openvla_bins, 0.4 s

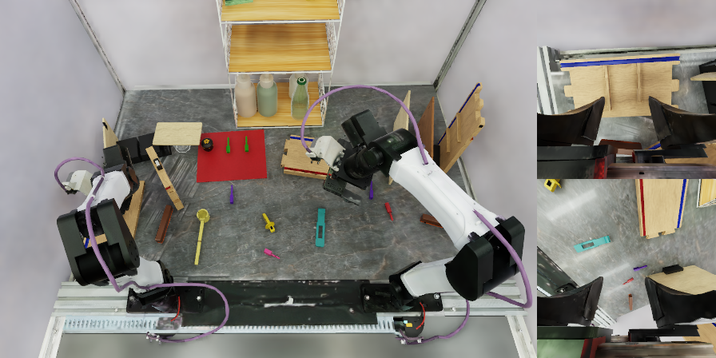R 207 9 900, -26 22 94, 35 -89 30, 84. L -438 89 999, -66 36 66, 5 -86 51, 84. Camera 955, -3 -50 -87

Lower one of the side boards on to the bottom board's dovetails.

128 128 128 128 128 128 255 128 128 128 129 127 128 255
